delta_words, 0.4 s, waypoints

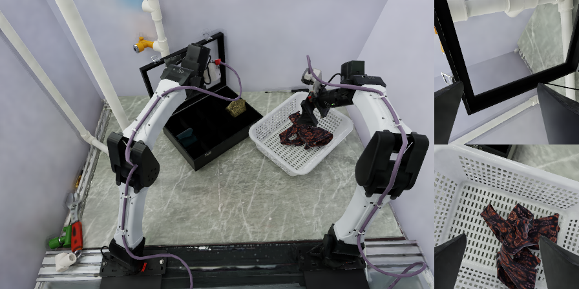R 295 659 594, -63 65 42, 52 -5 85, 84. L -160 565 678, -29 52 80, 26 85 -46, 86. Camera 851, -2 82 57, 100 2 0

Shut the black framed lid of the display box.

R right 17 down 6 away 2 tipnear 2 ccw 2 tipleft 1 open 1 L left 8 up 19 away 19 tipaway 2 cw 5 tipleft 5 open 1
